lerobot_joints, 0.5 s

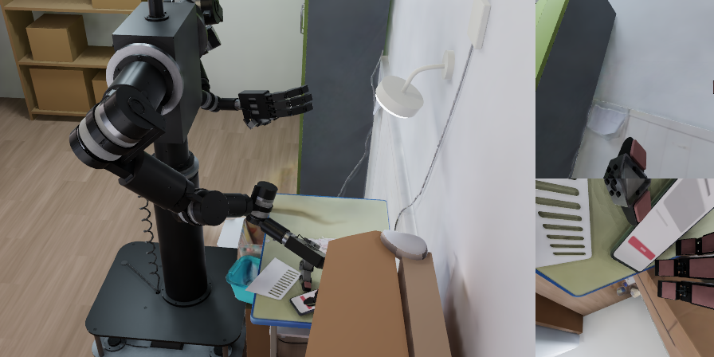R joints 132 -107 -144 -26 -63 76 70, 504 -338 24, 58 -2 -81, 15 -98 14, 55, tips -34 90 158, -2 164 188, -32 166 147, -29 186 121. L joints 81 39 158 107 112 -53 127, 351 471 261, 79 -2 -61, -61 -2 -79, 122, tips -34 -91 164, 69 -223 214, 64 -250 188, 61 -267 155. Camera 503 -1621 1334, -9 82 -56, 99 11 0
{"right_j1.pos": 132.0, "right_j2.pos": -107.0, "right_j3.pos": -144.5, "right_j4.pos": -26.5, "right_j5.pos": -63.4, "right_j6.pos": 76.1, "right_j7.pos": 70.1, "right_grip.pos": 47, "right_thumb_x.pos": -33.7, "right_thumb_y.pos": 90.3, "right_thumb_z.pos": 157.6, "right_index_x.pos": -1.7, "right_index_y.pos": 164.2, "right_index_z.pos": 188.2, "right_middle_x.pos": -32.4, "right_middle_y.pos": 165.9, "right_middle_z.pos": 147.0, "right_ring_x.pos": -29.0, "right_ring_y.pos": 186.2, "right_ring_z.pos": 120.9, "left_j1.pos": 81.3, "left_j2.pos": 39.4, "left_j3.pos": 158.2, "left_j4.pos": 106.7, "left_j5.pos": 111.6, "left_j6.pos": -52.5, "left_j7.pos": 127.0, "left_grip.pos": 100, "left_thumb_x.pos": -34.4, "left_thumb_y.pos": -91.1, "left_thumb_z.pos": 164.0, "left_index_x.pos": 68.9, "left_index_y.pos": -223.1, "left_index_z.pos": 214.2, "left_middle_x.pos": 64.4, "left_middle_y.pos": -249.8, "left_middle_z.pos": 188.5, "left_ring_x.pos": 61.2, "left_ring_y.pos": -266.7, "left_ring_z.pos": 154.9}

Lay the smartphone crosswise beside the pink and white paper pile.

{"right_j1.pos": 128.0, "right_j2.pos": -101.3, "right_j3.pos": -139.9, "right_j4.pos": -46.2, "right_j5.pos": -64.9, "right_j6.pos": 78.4, "right_j7.pos": 56.7, "right_grip.pos": 45, "right_thumb_x.pos": -33.5, "right_thumb_y.pos": 90.2, "right_thumb_z.pos": 157.8, "right_index_x.pos": -2.0, "right_index_y.pos": 164.8, "right_index_z.pos": 188.8, "right_middle_x.pos": -32.3, "right_middle_y.pos": 166.0, "right_middle_z.pos": 147.1, "right_ring_x.pos": -29.0, "right_ring_y.pos": 186.2, "right_ring_z.pos": 120.9, "left_j1.pos": 81.3, "left_j2.pos": 39.4, "left_j3.pos": 158.2, "left_j4.pos": 106.7, "left_j5.pos": 111.6, "left_j6.pos": -52.5, "left_j7.pos": 127.0, "left_grip.pos": 100, "left_thumb_x.pos": -34.4, "left_thumb_y.pos": -91.1, "left_thumb_z.pos": 164.0, "left_index_x.pos": 68.7, "left_index_y.pos": -223.0, "left_index_z.pos": 214.1, "left_middle_x.pos": 64.0, "left_middle_y.pos": -249.7, "left_middle_z.pos": 188.4, "left_ring_x.pos": 60.6, "left_ring_y.pos": -266.6, "left_ring_z.pos": 154.9}
